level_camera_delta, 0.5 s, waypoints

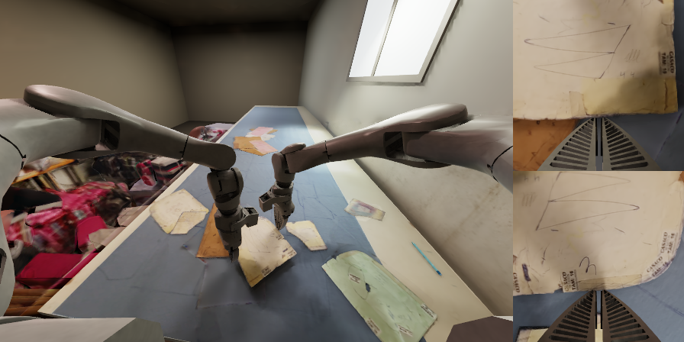R 103 572 492, 2 100 3, -43 -2 90, 6. L -85 572 347, -2 100 -2, 48 -1 -88, 5. Base. Camera 611, 0 50 87, 100 0 0

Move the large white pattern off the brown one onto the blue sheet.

R543499453500529501499 L515500504501528500499 B500500500
